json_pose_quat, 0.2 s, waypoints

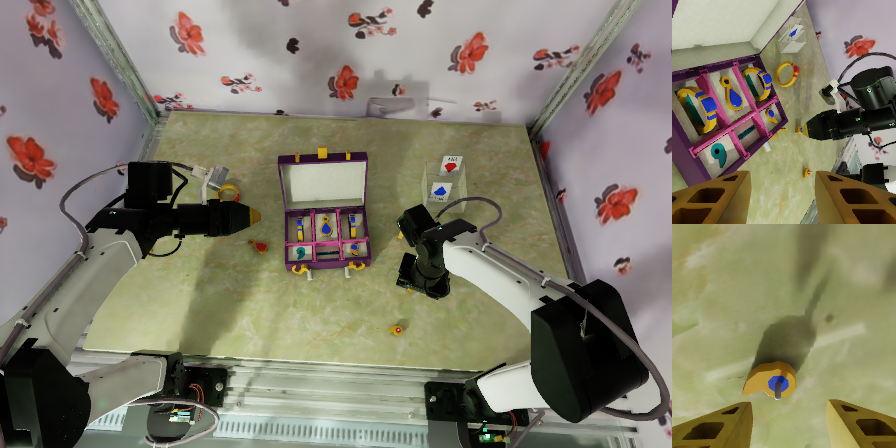R 226 -191 33, 0 0 -100, -31 -95 0, 35. L 292 158 200, 31 -86 -41, -34 -50 80, 32. Camera -21 -15 784, 47 2 -88, 6 -100 1
{"right": {"position": [0.226, -0.191, 0.033], "rotation": [0.002, 0.988, -0.156, -0.001], "gripper": 0.035}, "left": {"position": [0.292, 0.158, 0.200], "rotation": [0.495, 0.836, -0.069, 0.228], "gripper": 0.032}}

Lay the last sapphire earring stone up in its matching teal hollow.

{"right": {"position": [0.234, -0.188, 0.024], "rotation": [0.001, 0.988, -0.152, 0.004]}, "left": {"position": [0.322, 0.108, 0.232], "rotation": [0.642, 0.764, 0.021, 0.060]}}
